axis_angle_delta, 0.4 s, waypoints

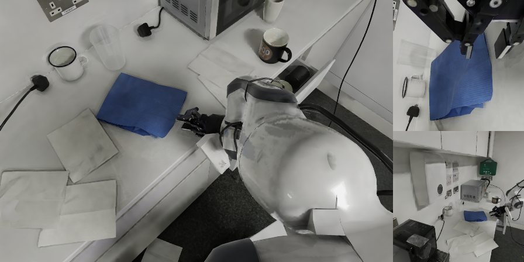R 535 -119 47, 73 47 -49, -40 -28 -87, 36. Camera 173 38 741, 40 -23 -89, -49 -87 0

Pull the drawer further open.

position: -3.5 -4.9 3.5; rotation: -0.63 0.22 0.75 18.2; gripper: 3.7
